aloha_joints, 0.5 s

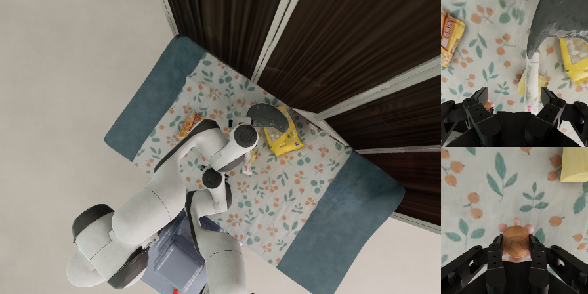R joints 29 24 10 -124 -9 147 -12, 444 107 61, 2 0 -100, 21 -98 0, 36. L joints 2 19 -17 -107 6 124 -96, 606 94 201, -1 -1 -100, 55 -84 0, 81. Camera 518 121 1217, 3 3 -100, 56 -83 0
[0.031, 0.338, -0.301, -1.861, 0.100, 2.171, -1.682, 0.96, 0.498, 0.419, 0.181, -2.156, -0.155, 2.573, -0.208, 0.42]

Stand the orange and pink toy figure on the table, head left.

[-0.066, 0.506, -0.279, -1.812, 0.179, 2.294, -1.832, 0.71, 0.390, 0.056, 0.053, -2.536, -0.004, 2.589, 0.196, 0.00]
